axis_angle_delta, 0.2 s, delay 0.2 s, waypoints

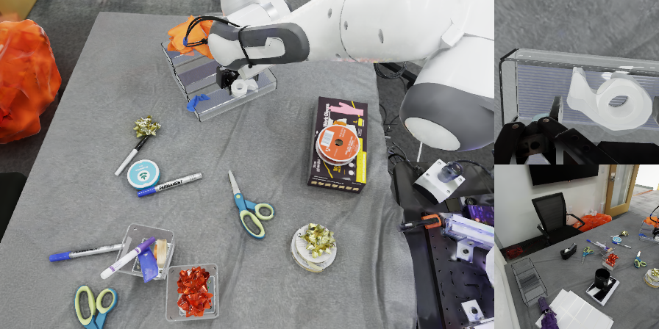R 596 -490 26, 0 -1 -100, 79 62 -1, 87. Camera 539 137 742, 3 -46 -89, -100 -7 0

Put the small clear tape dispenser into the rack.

position: 0.0 0.0 1.0; rotation: 0.46 -0.75 0.49 0.3; gripper: 8.8
